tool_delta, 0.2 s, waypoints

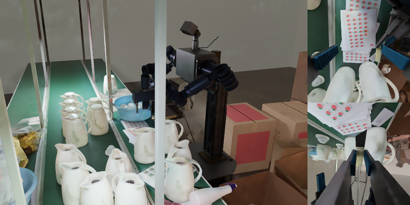R -4 771 1815, 2 49 -87, 100 2 3, 16. L -72 705 1778, -6 99 16, 90 -2 44, 92. Camera 926, 0 34 94, 100 0 0

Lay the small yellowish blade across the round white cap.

R500500500500500500494 L479544494496495537499
